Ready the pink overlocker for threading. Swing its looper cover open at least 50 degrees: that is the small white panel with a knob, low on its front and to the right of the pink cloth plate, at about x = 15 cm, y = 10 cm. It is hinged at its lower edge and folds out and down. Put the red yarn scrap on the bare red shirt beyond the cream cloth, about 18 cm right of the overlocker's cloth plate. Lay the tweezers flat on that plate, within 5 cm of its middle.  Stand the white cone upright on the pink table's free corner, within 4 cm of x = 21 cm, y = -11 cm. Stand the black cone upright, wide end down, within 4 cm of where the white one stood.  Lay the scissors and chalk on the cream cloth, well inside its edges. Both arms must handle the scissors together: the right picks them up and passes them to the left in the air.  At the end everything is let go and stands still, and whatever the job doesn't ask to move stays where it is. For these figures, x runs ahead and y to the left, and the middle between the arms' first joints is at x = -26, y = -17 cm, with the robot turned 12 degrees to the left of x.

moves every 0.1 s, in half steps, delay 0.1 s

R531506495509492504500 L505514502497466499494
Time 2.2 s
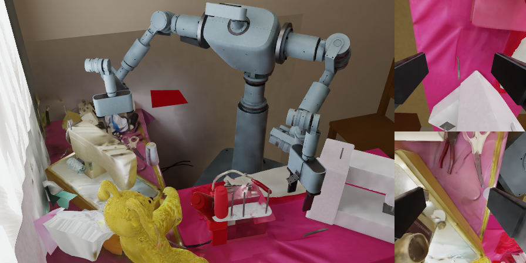C535 R414743602502600501596498528088e410723662 L588738489499600499469501595088e598725548

R560516488518486508500 L517532507496432497494
R587520480523480513500e566516421 L519540510496420497491
R604524478526476515500e587518410 L521540509496414497492e497520540
R613524473527474513500 L519540510496414497490e504520537
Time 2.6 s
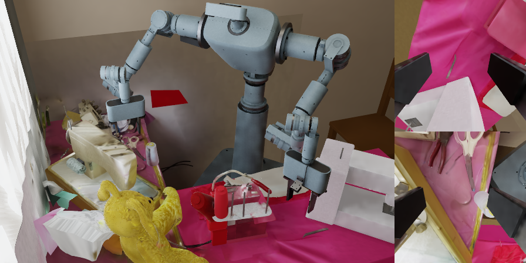C535 R428746600493599515592500539088e417724653 L589743489501600494426504567077e594727554

R609524475528474514500 L523542508495414496492
R592520477523478513495 L522542511496414497490
R577516483519482510495e586506449 L518542513496414497492
R541508492512490505500e567514477 L519542510496414497491e505512527
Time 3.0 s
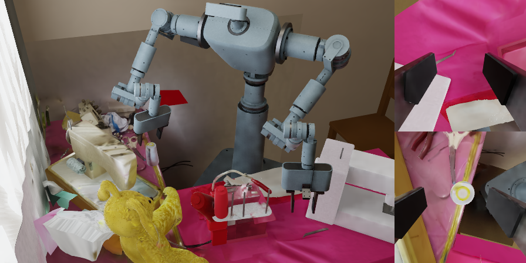C535 R449750595479593531584501554085e432724637 L593751489506599491400506505063e592729562

R516504496 L519542510496414497492e515514519
L525542509495414496490
L520542512496414497492
Re520510503 L518540513496416497490e499504514
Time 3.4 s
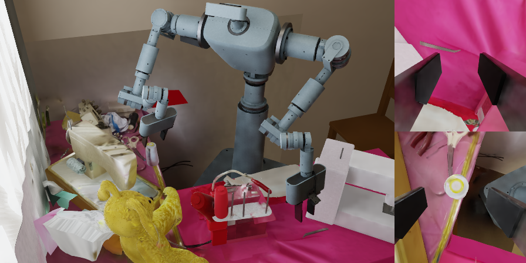C535 R452751594477592533582500557084e439725635 L597759490512599493420505440049e590730567

Re522510504 L520540512496414497491e509508509
R504502503 L523540508495414496490
L519542510496414497492
L517538511497420499491e503502501
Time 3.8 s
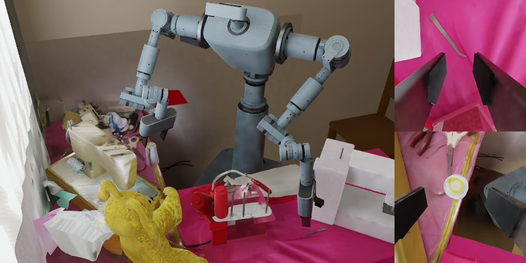C535 R453751594477592533583500556084e441726635 L600768491515599498476501403035e588730570

L517534511496426497493e514508497
L516520505500460496500
Re513506502 L508508507504494498500
Re511504503 L506506506
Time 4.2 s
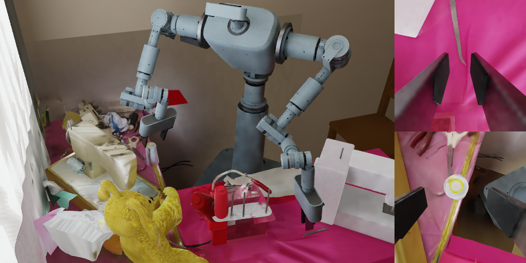C535 R452751594477591533582500557084e442727635 L601773491516599502517499401028e588730570

L506504506
L507504505
L507504505
L504502503
hold
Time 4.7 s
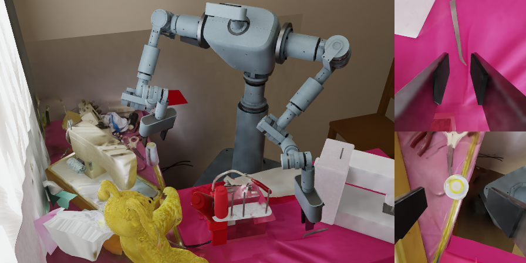C535 R452751595477591533582500557084e443727636 L602773491516599502517499401028e588730569

R494526506 L511506503503490489500
R489550513 L518510504505482479500
R488560520 L524522507507478476500e531510481
R489564522 L533532507508474473500e541512475
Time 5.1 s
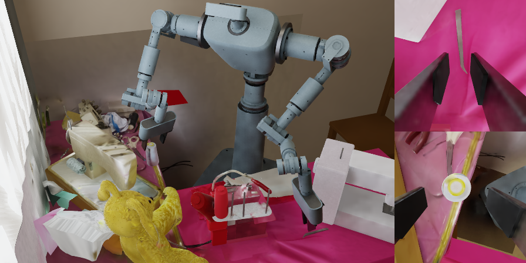C535 R451760596478592533582500557084e442730641 L605775492527596508529500404028e589731568

R490554519 L532536505504488482500
R491540516 L519532506
R494520510500500500460 L510522506
R497504504500500500460e513506507 L504512503e535512493
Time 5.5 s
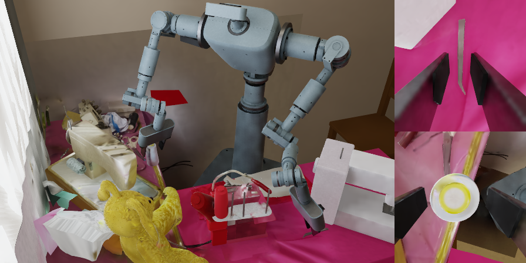C535 R449768599478592533582500557066e442733647 L610782494534593512534499406028e595733567

R500500500500500500466e514506501 L502508499e539512488
R502500499500502500483 L506508499
R500500500500500500484 L503504501502498499472
R500500500500500500484 L501500502502498499472
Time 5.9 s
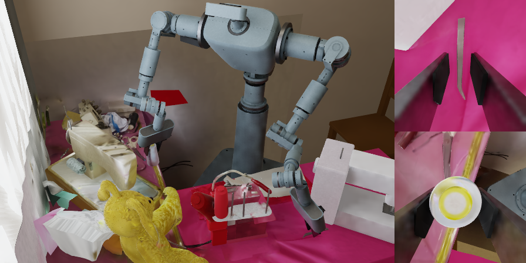C535 R449768599477592533582500557049e443734648 L610783494535593512535500406011e599734566

R500500500500500500484 L500500500500500500490
L500500500500500500490
L500500500500500500490
Le510502497
hold
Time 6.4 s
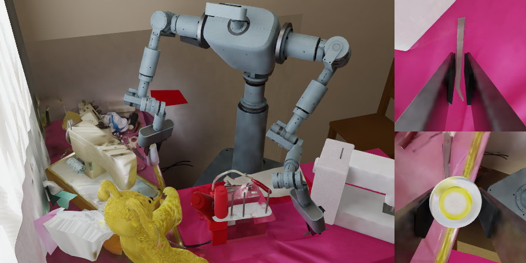C535 R449768599477592533582500557049e443734648 L610783494534593512535500406011e599734566

hold
hold
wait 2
R503474496500498500490 L496472500501504502490
R505448493500496500490 L489444501499508503490
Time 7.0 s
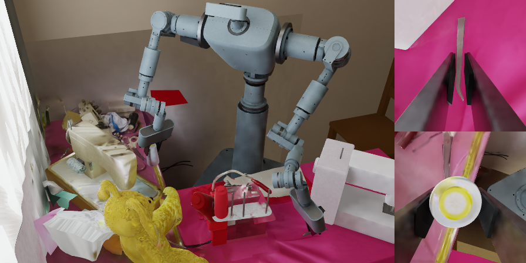C535 R449768600477591534582500557049e443733647 L610783494534593513534501406011e600735566

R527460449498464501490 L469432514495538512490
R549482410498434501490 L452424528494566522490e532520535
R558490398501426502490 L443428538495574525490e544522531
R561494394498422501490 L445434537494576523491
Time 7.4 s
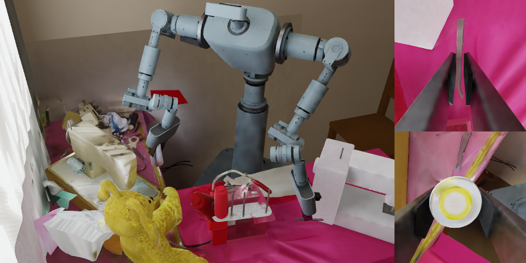C535 R458761584466591522553500585049e444727635 L600765499523597497491499400000e603736570

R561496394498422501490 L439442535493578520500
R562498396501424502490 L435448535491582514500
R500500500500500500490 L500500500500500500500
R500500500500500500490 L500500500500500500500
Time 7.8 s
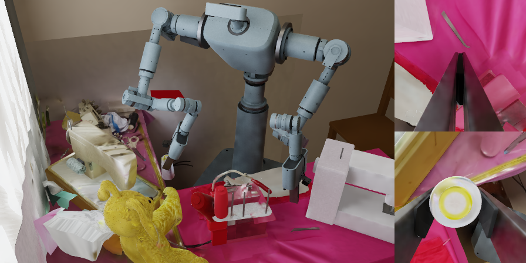C535 R467760570461592507519501598049e446720624 L592757504511599488458494410000e607738574

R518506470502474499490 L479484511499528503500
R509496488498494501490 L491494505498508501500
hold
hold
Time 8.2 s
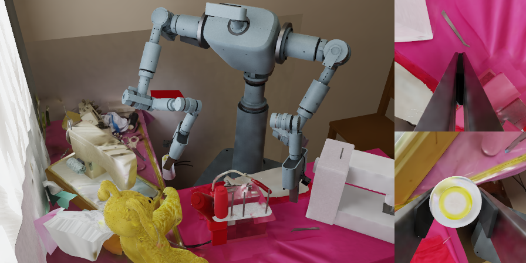C535 R469761566460592503509500600049e446719624 L589755505508599486447492415000e607738574

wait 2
R514500475500474500490 L511520492501484493514
R528500451500450500490 L523538483499468485509
R536496433500434500490 L533556477499458478510
R544496422501420502490 L540568474502448474510e517500477
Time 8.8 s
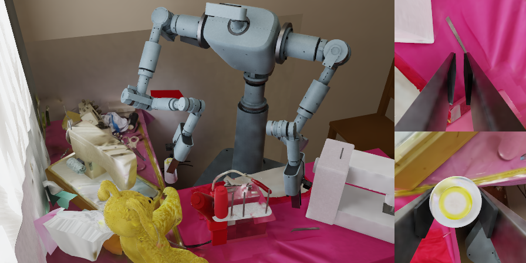C535 R474761557462592490475500597049e444716621 L594763502522597488466496406016e608738573

R545498419499420503490 L533560477501456477510e520498469
R545500419498422501490 L530546479498466480508
R528522446498448501490 L515524490500482491500
R513544473500472500490 L504504498
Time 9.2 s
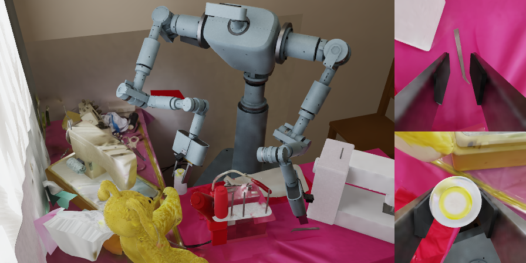C535 R484763540472591470428501569049e440711618 L600774498537593497492499400027e610738569

R504534491501488502490 Le519500485
R498514501 Le525502484
R500508500 L504500498
R502508499
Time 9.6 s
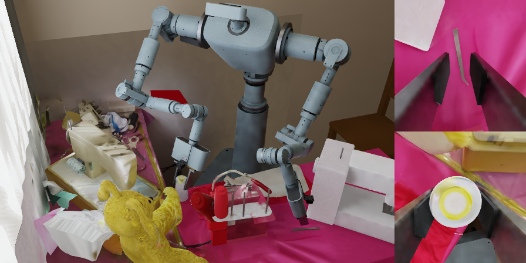C535 R484768540473591469424500565049e439711618 L600773498537593496492499400027e612738568

R500506500
Le515500490
Le513500491
hold
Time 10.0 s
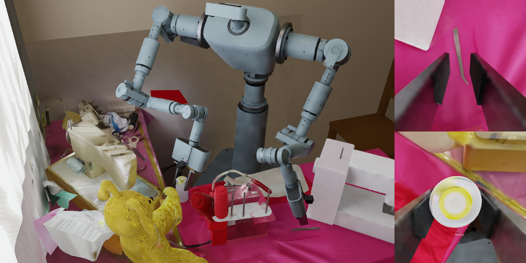C535 R484768539473591469424500565049e439712618 L600773498536593496492499400027e612738567

hold
hold
L509520500
L520542498500498500500
L522546502
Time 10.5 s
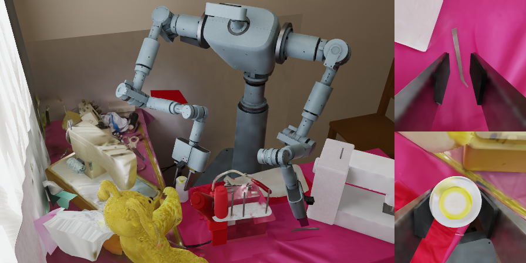C535 R484768539473591469424500565049e439712619 L602777497536593496492499400027e615739568

L519542501
L512526501e524504498
L505512502e520500491
L504508500
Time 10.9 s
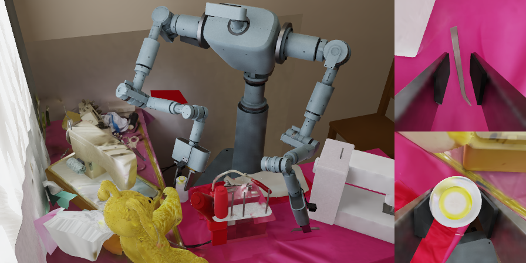C535 R484768539473591469424500565049e439712619 L604783497536593496493499400027e618740570

L503508501
L500504500502498499473
L500502500502498499473
L499500498500500500489
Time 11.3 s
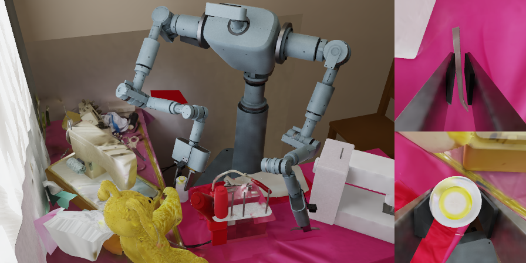C535 R484768539473591469424500565049e439712619 L605784497537593497493500400012e619740569

L500500500500500500489
L500500500500500500489
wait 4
R500500500502500499532 L493474504499506503490
R500500500500500500532 L486448508497510504490
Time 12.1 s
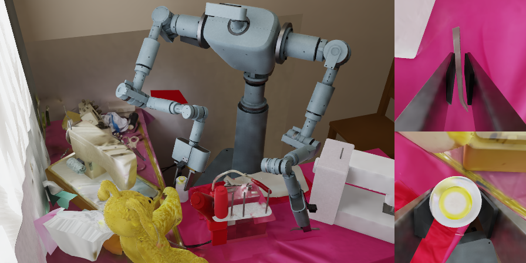C535 R484769539473591469425500566062e439711618 L604783498536593497492500400012e620741571

R509472509500498500518 L467460527494536515490
R517442518 L449478548491562525490
R515430540507494496500 L455488568493572520490
R509428563517488493500 L464490572495576512490
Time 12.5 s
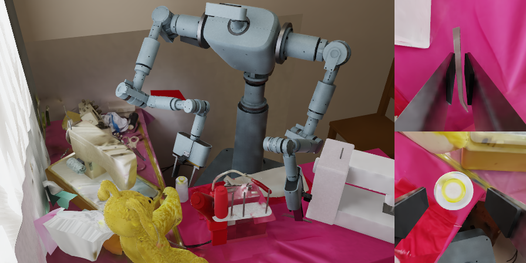C535 R487759545475593472423498564080e438710618 L595775506518596480453490412012e628743579

R490458592534474491491 L482486576496576497490
R474486612545464487491 L497482574494576485490
R464496619550466487491 L505484559494560481490
R463498620550466487493 L511488546494544481490e539496522
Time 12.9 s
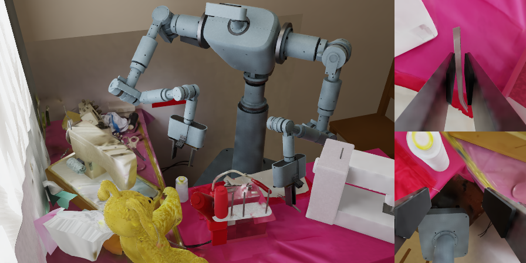C535 R483753565485599494411490545071e431708619 L592772520511595470417492445012e642743588

R459500618547468486492 L499484539492554477490e533496514
R454502616545472487494 L486482542493564474490
R445506614542476489494 L468490513497542486490
R439510610538480491495 L457496480499516498490
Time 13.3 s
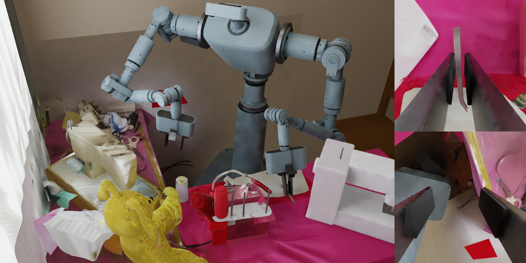C535 R474753591493596527402488517061e422710627 L590769528512591461402505483012e648743588

R433514607536484492500 L440488460500506504490e438506477
R431516603532488492500 L426480451502504508490e417504472
R425520602528492494500 L414456455505506509490
R420522600528494494500 L411434457504510507490
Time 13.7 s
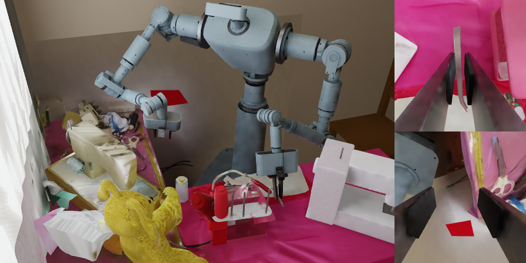C535 R457757617494585552400492501059e410712642 L575764519506592462401502490012e636743581

R418522597527498495500 L431466465501508506490
R416522593524500498500 L457506475502504504490
R414522594524498498500 L485514490
R414522594525498496500 L496508497
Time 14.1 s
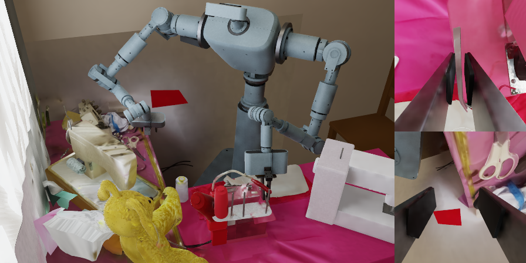C535 R439762638495574567400496498059e399710658 L564761514502593463400499494011e625741574

R414522594525500496500 L500508500
R414522594523500497500 L500508500
R425520584520500498500 L500504500
R436516571518500499500
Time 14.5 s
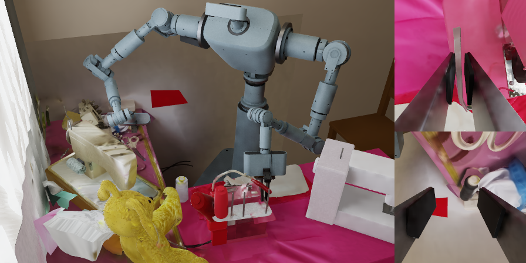C535 R424766655497563578400500496059e391706671 L564762514501593463400499494011e625741574

R466508539511500499500
R491500509
hold
hold
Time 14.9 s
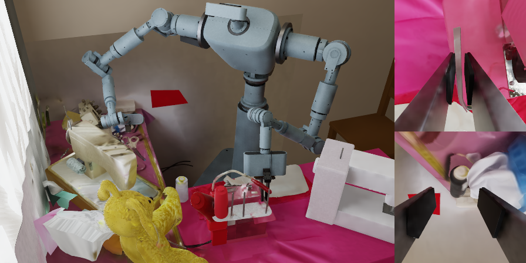C535 R417767662497558582400500496059e389703677 L564762514501593463400499494011e625741574

R508496514496500514495 L500500500500500500515
R514492526492500527495 L501502502500500500515
R518494545487498539500 L498474508497506499506
R518498558482498551500 L492448515496510500500
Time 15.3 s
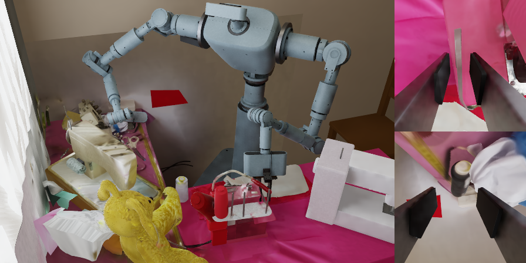C535 R420766667485561578402480497055e390704680 L565761515502593463400500496026e627741574

R512506555486498542500 L469460544488538504500
R505514547491498530500 L450476572481566503500
R503508526496498514500 L461492571485558501494e554508532
R501502506 L469498556488546502494e545506533
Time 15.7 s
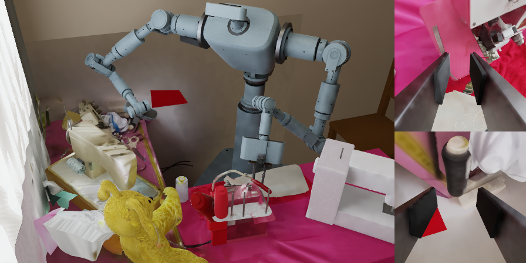C535 R422768677470561573410457498055e391706685 L556753526483588455405499533022e631742575

L485500531494524501500
L501502506
hold
hold
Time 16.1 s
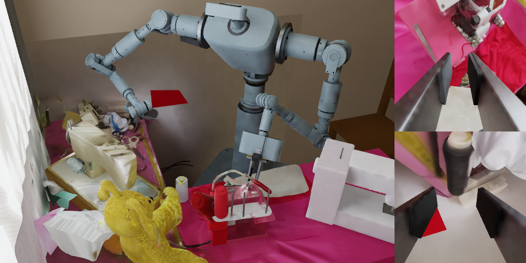C535 R422768677470561573410457498055e391706686 L554754530478587455410500543021e636742578

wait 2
R490520515500500496500 L492516489
R478540530501498490500 L480530476
R475540538502498492500 L482532476
R480538538 L485530476
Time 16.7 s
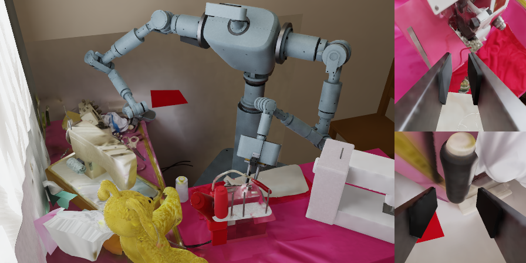C535 R418775681472563572407462497055e389704690 L551758526478586455410499543021e636742578

R488524525 L492520486e494502515
R494510515 L500512496e494504522
R498506508 L498510501
R498504508 L499508498
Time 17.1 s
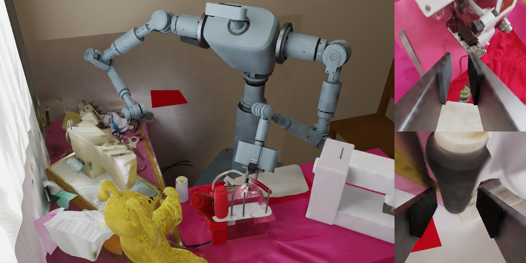C535 R416778685472563573407462497055e388702694 L550761524478586454409499542021e636743579

R498504505501500497472e492490498 L500506500502500499479
R499500503501500497472e493492495 L500502500502500499479
R497498499500500500480
R500500500500500500480
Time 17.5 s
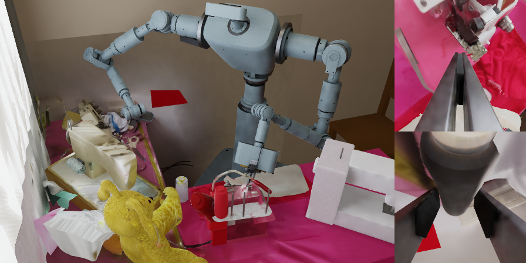C535 R416779686473563573407463497048e388701694 L549762524478586455409499542000e636743579

R500500500500500500480
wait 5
R515488499 L501500502500500500520
R529476498 L501500502500500500520
R533458477493502504490 L500494500500500500508
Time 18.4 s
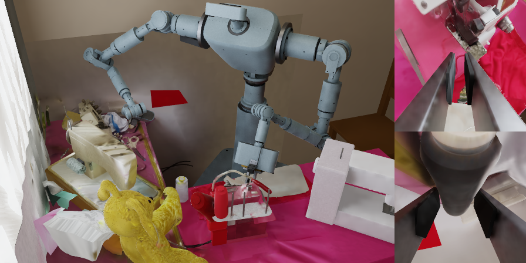C535 R418777687473562573407463497048e388701693 L549762524478586455409499542016e636743579

R535440456486506508490 L499488498
R542466418469512514490 L500492500
R546498387453518523490 Le495502516
R548504379449520523490e524530435 Le494502519
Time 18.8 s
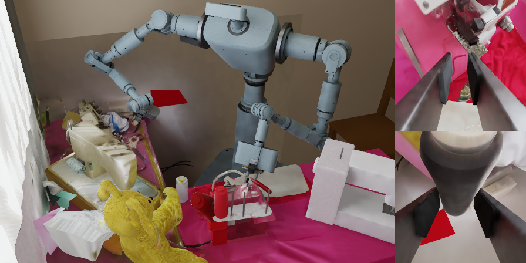C535 R428769670471574561413453515048e391706685 L550761524479587455410500543020e635743579

R547504381449520523490e525528429
R544502380450520525490
R548502379452520524490
R548502379448520521490
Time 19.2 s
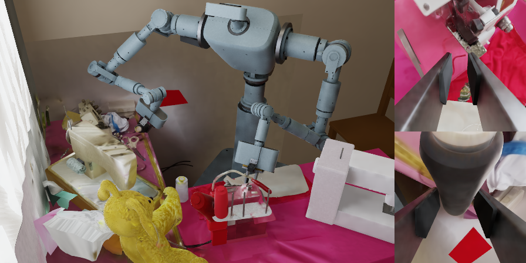C535 R436770647464585538426449545048e398713672 L550761524479587455410500543020e634743581

R548500379446520522490
R544496380443520521490e548518424 Le495502516
R545494378440520519490e544508426 Le494502519
R533488389437516514490
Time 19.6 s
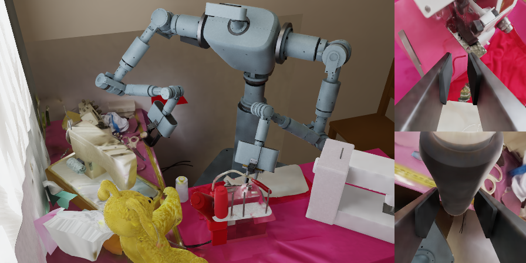C535 R446769617451587503447468579048e409719657 L550760524478587455410500543020e634743582

R526484402434512508490
R507500424444508505490
R494518439451504502490e480490513
R483538468476502502490e475486513
